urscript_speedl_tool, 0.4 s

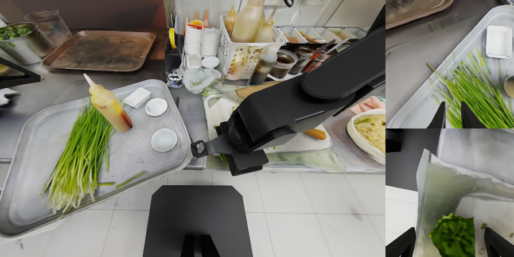R 96 315 103, -5 100 0, -21 -1 98, 68. L -367 177 240, 28 75 60, 90 1 -43, 15. Base. Camera 340, 0 86 50, 100 0 0

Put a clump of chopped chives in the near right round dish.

speedl(in_tool([0.000, 0.006, 0.000, -0.01, 0.00, 0.04]), a=5) # right
rq_move(143) # right
speedl(in_tool([0.000, 0.000, 0.000, 0.00, 0.00, 0.00]), a=5) # left
rq_move(213) # left
set_base([0.000, 0.000, 0.000])
